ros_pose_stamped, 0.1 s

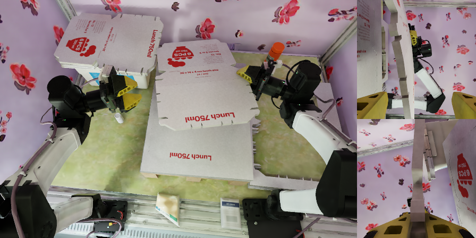R 399 -183 255, 51 85 -8, -18 2 -98, 8. L 320 136 294, 26 -97 0, 2 1 100, 59. Camera -6 10 803, 41 1 -91, -1 -100 -2
right_pose: {position: {x: 0.3990, y: -0.1834, z: 0.2551}, orientation: {x: -0.690, y: 0.254, z: -0.127, w: 0.666}}
right_gripper: {position: 0.0082}
left_pose: {position: {x: 0.3199, y: 0.1365, z: 0.2940}, orientation: {x: 0.700, y: 0.099, z: 0.085, w: 0.702}}
left_gripper: {position: 0.0587}

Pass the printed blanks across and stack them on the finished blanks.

right_pose: {position: {x: 0.3938, y: -0.1781, z: 0.2875}, orientation: {x: -0.690, y: 0.185, z: -0.142, w: 0.685}}
right_gripper: {position: 0.0000}
left_pose: {position: {x: 0.3198, y: 0.1365, z: 0.2941}, orientation: {x: 0.700, y: 0.099, z: 0.084, w: 0.702}}
left_gripper: {position: 0.0586}
